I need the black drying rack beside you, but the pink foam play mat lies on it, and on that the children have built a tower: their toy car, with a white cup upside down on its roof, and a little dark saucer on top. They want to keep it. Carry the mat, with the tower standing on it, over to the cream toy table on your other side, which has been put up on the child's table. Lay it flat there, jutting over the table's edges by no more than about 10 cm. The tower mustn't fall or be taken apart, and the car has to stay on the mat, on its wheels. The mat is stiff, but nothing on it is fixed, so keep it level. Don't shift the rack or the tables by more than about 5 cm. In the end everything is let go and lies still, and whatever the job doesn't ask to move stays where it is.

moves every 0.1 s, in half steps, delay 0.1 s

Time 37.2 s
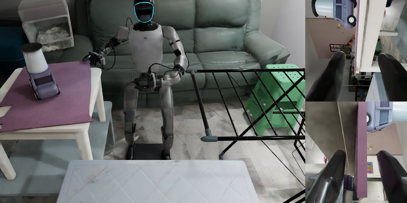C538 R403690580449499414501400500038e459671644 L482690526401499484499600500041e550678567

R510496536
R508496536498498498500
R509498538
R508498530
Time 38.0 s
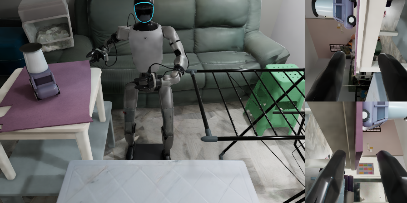C538 R406690588451499413500400502038e461666646 L482690526401499484499600500041e550678567

R504500522
R502498518
R500498514
R498500510
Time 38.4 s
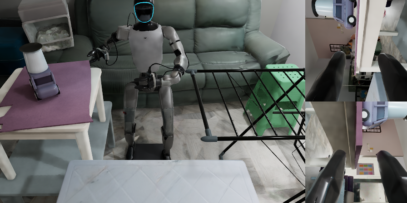C538 R406690591452499412500400501038e462665647 L482690526401499484499600500041e550678567

R498500508
R498500506
R498500504
R498500504
R498500504
R498500504
hold
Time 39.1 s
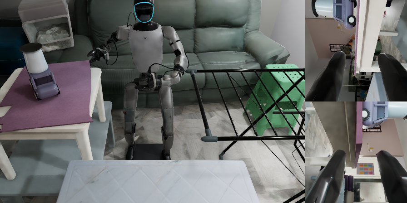C538 R406690592451500413500400501038e462664647 L482690526401499484499600500041e550678567

hold
hold
hold
hold
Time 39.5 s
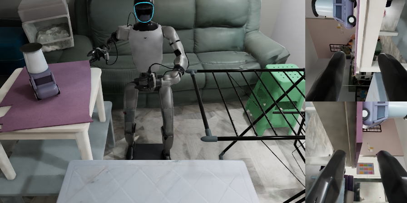C538 R406690592451500413500400501038e462664647 L482690526401499484499600500041e550678567

hold
hold
hold
hold
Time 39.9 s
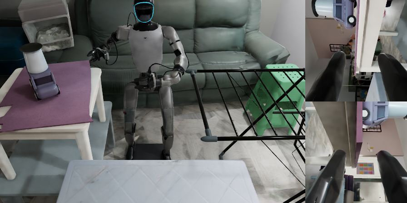C538 R406690592451500413500400501038e462664647 L482690526401499484499600500041e550678567

hold
hold
hold
hold
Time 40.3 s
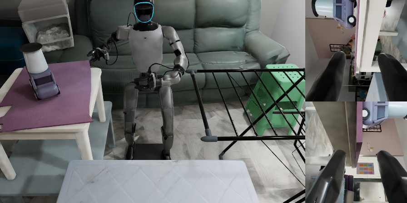C538 R406690592451500413500400501038e462664647 L482690526401499484499600500041e550678567

done
